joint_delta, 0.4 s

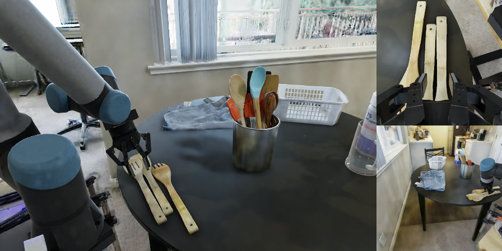R joints -174 -99 154 -138 -121 122, 231 33 62, -5 -52 -85, -92 36 -17, 36. Camera -118 -486 506, 66 60 -45, 67 -75 -3

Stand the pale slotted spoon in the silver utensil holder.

R480582537370498475501
